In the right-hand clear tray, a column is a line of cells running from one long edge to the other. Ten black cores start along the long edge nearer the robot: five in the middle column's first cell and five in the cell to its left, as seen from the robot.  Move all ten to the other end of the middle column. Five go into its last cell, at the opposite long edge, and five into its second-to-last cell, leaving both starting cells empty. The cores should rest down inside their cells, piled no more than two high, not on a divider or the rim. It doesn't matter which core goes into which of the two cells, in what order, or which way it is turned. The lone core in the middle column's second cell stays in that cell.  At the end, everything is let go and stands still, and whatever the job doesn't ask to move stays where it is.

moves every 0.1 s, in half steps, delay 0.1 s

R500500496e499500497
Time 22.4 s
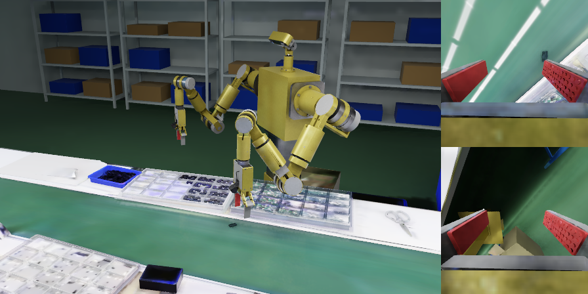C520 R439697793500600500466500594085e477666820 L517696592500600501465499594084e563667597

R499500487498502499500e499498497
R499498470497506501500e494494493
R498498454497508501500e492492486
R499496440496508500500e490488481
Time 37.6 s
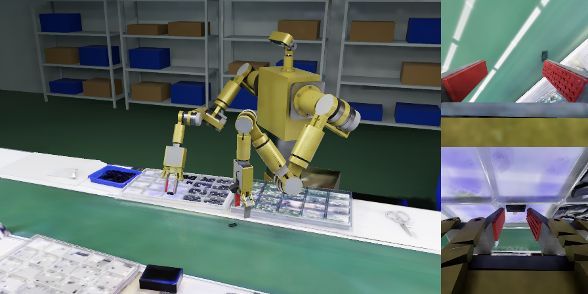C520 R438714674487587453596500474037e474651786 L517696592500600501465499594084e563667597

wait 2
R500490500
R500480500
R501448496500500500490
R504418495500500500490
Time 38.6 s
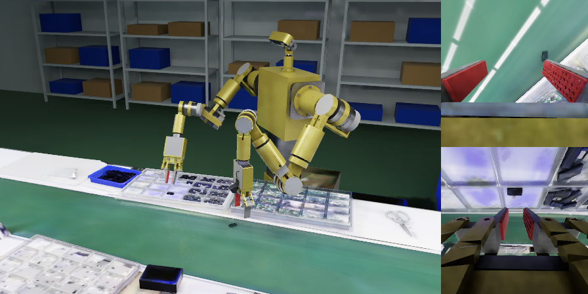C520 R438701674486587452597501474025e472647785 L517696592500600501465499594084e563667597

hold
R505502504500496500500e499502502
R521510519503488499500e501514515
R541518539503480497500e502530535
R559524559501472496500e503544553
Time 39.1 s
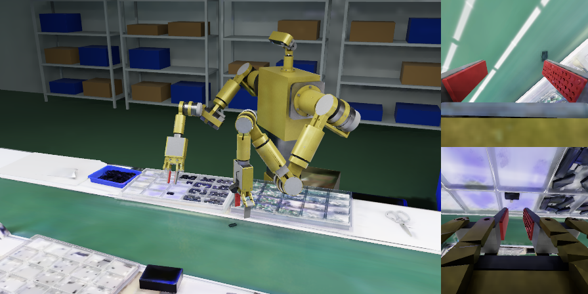C520 R442703676490587452598500481025e472650788 L517696592500600501465499594084e563667597

R572526575501464496500e507552567
R581522585499460497500e511552573
R587520593498458499500e515552579
R584518600500458500500e518546577
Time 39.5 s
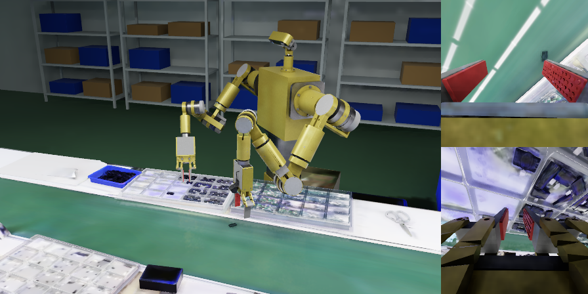C520 R458708693506588452600499510025e474660801 L517696592500600501465499594084e563667597

R581508591497460501500e520538570
R570508580497466501500e519530563
R555502564497474501500e516522549
R530502539499484502500e510512530
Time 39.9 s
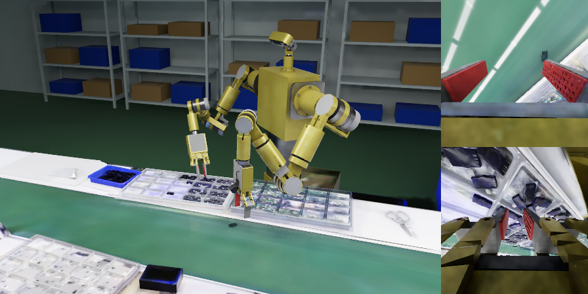C520 R475710711519587454593500537025e477667815 L517696592500600501465499594084e563667597

R510502512e505504510
R501500503
hold
hold
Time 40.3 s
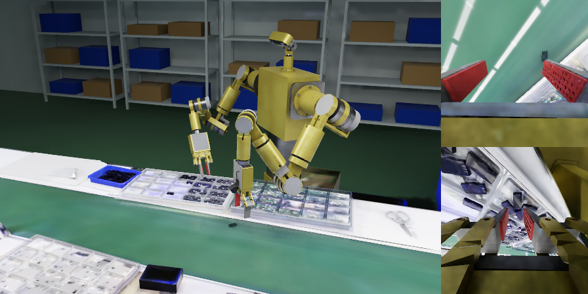C520 R477710715520587455591500542025e479669818 L517696592500600501465499594084e563667597

hold
R503510499500500500475
R504520500500500500475
R504514501500500500485
R501510503
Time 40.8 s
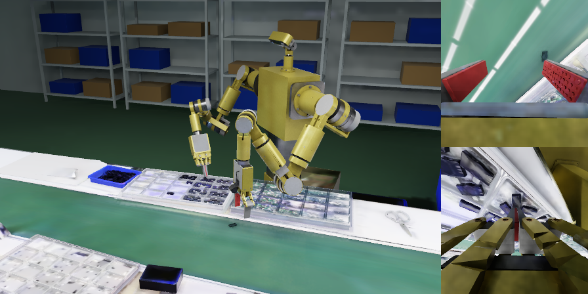C520 R478712715521587455591500542000e479670818 L517696592500600501465499594084e563667597

R500510500
R500506500
hold
R499502502500514500500
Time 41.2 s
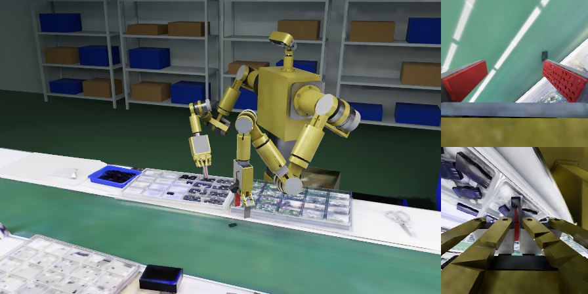C520 R478713715521587455591500542000e481671819 L517696592500600501465499594084e563667597

R496502505500530500500
R499498502498532499500
R501496498498532499500
R500500500500532500500
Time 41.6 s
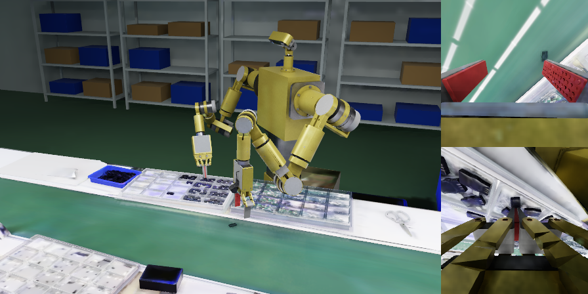C520 R477713715511587452598500521000e485675821 L517696592500600501465499594084e563667597

R497500503500532500500
R499500504500532500500
R497500503500532500500e528518483
R496502499503530497500e481488499
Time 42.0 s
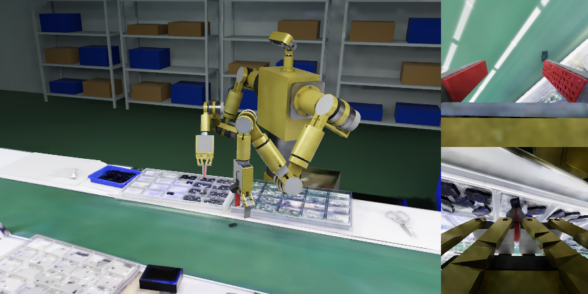C520 R475713716498587451600500496000e489677821 L517696592500600501465499594084e563667597

R499498502499518502500e361384573
R497500503502518501500
R484504515507512505500
hold
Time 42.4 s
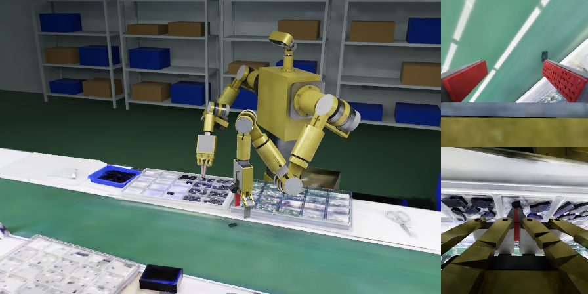C520 R474713716490588453598500479000e476666827 L517696592500600501465499594084e563667597

hold
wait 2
R499492497
R499482497
R497484501499486502524
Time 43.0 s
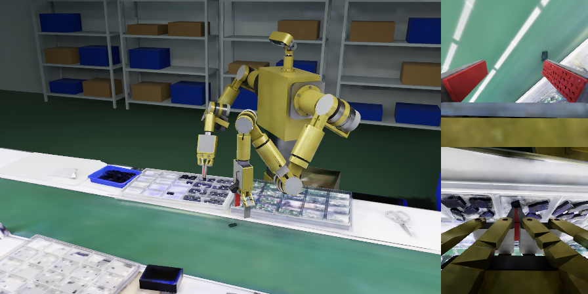C520 R475713716490588454598499478000e475666826 L517696592500600501465499594084e563667597

R496490505497474503524
R494494510497474501521
R495494507499474502505e506506511
R498496506499472502500e515518499
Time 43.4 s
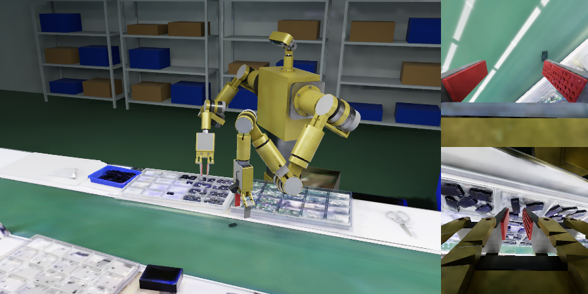C520 R475710717498587451600501497023e471661830 L517696592500600501465499594084e563667597

R500494500496472499500
R497498501498486499500
Re508508495
Re509512493
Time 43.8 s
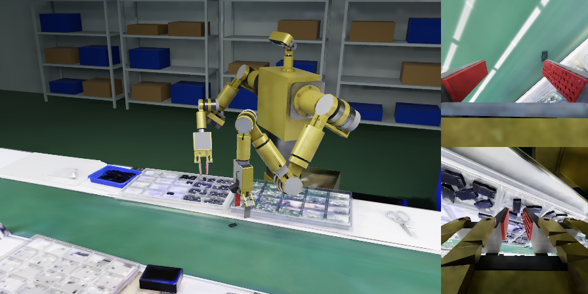C520 R475710718506587451599501513023e472662831 L517696592500600501465499594084e563667597

hold
hold
hold
R504506500500504500500
R511514498500508500500
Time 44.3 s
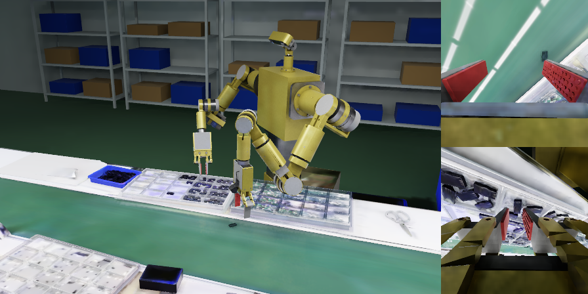C520 R475710717505587451599501512023e474664830 L517696592500600501465499594084e563667597

R506518500e537540486
R497518503e540540485
R500516500
R504516501
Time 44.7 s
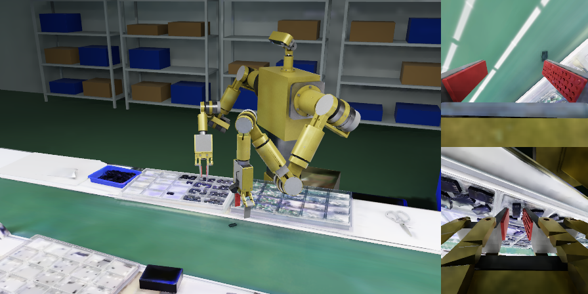C520 R475713718504587450600501509023e479670829 L517696592500600501465499594084e563667597

R502508501500500500487e516516491
R500502500500500500487e512512490
R501500498500500500491
hold
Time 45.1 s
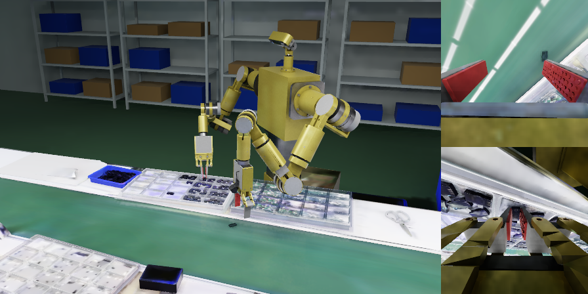C520 R476715718504587450600501509013e482672828 L517696592500600501465499594084e563667597

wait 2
R503490499
R503480497
R501450498
R499424497e450452481
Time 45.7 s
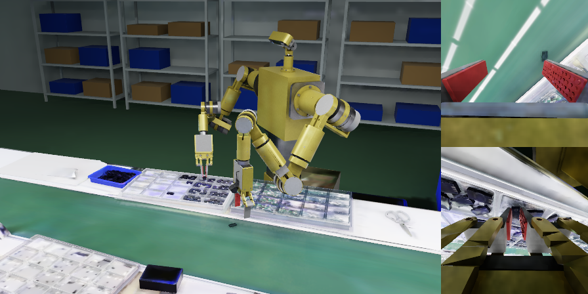C520 R476712718504587451600501509013e480671827 L517696592500600501465499594084e563667597

R497452497e460462491
R494490504e502504488
Re519522484
Re522524483
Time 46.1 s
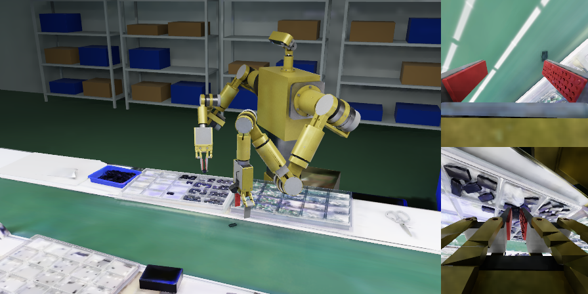C520 R476703717504587451600501509013e472662827 L517696592500600501465499594084e563667597

Re522524483
R496502494500504500500e484478509
R479504477500510500500e483480494
R458508458500514500500e496498466
R445512436498522499500e504504446
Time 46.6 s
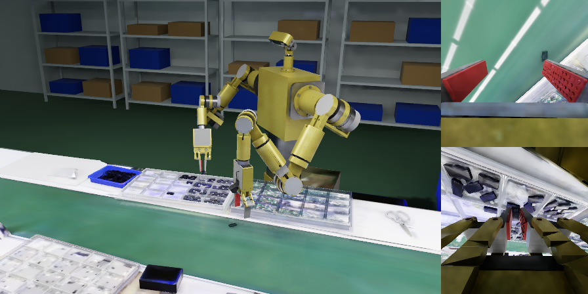C520 R473705714502587451600500504013e470660825 L517696592500600501465499594084e563667597

R436514422498528499500e505502431
R430514413500530500500e507498419
R432512410500530500500e511494410
R437510407498530499500e514490407
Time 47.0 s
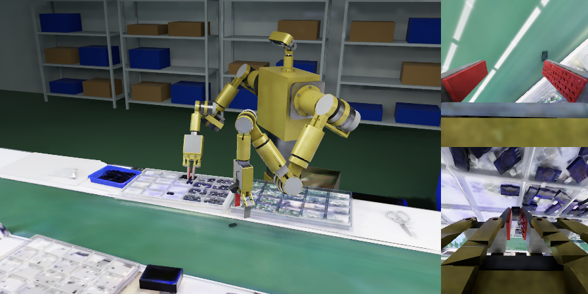C520 R458708697491587451598500482013e472660810 L517696592500600501465499594084e563667597

R446508413499530497500e518484408
R455506421501528498500e520480409
R462504430502524501500e521476416
R477502438502520501500e522476425
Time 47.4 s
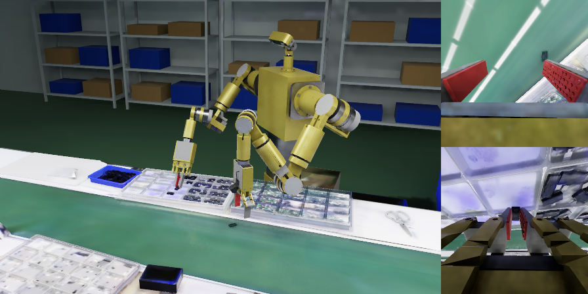C520 R446710679481587454592500461013e475657791 L517696592500600501465499594084e563667597

R484502453502516501500e520478441
R489502466502512501500e516482457
R495498479500506500500e509488476
R499498491e503496493
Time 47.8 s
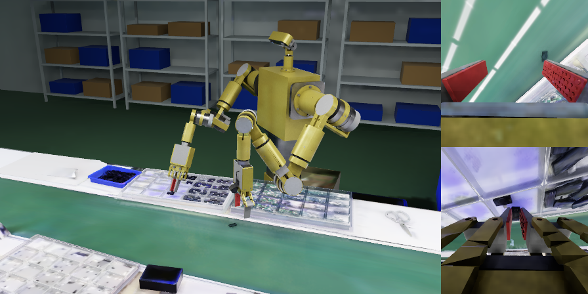C520 R442710670475587458587501451013e479652780 L517696592500600501465499594084e563667597

hold
hold
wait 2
R503506499
R505514498
